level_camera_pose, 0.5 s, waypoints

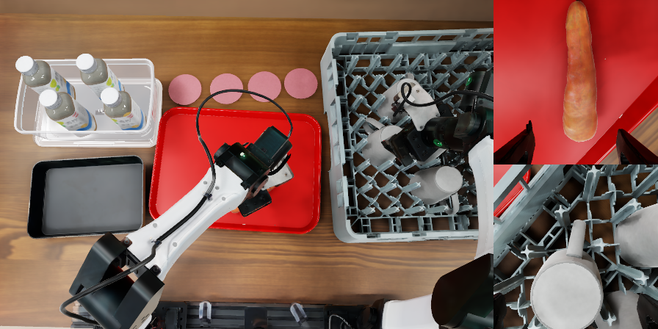R 313 725 246, -27 90 34, 76 -1 65, 88. L -14 789 128, 2 100 2, 48 1 -88, 55. Camera 880, -2 97 23, 100 2 0
R578681311473590534576499565088 L497697282502600502548501412055

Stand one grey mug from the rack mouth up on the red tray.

R578694309472591530576501565088 L494714280498600499549500413056
